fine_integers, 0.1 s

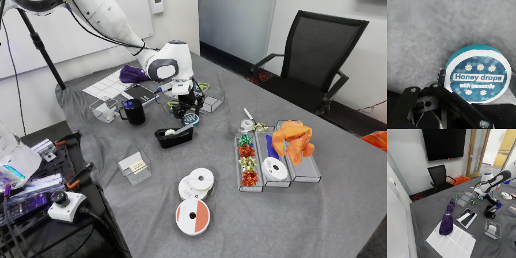R 649 -99 14, 0 -14 -99, 100 2 0, 78. Camera 268 -724 632, 39 62 -68, 82 -57 -6
64878,-9866,1410,21277,21662,-1564,7778

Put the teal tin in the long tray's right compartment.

64824,-9877,2466,21284,21660,-1567,3803
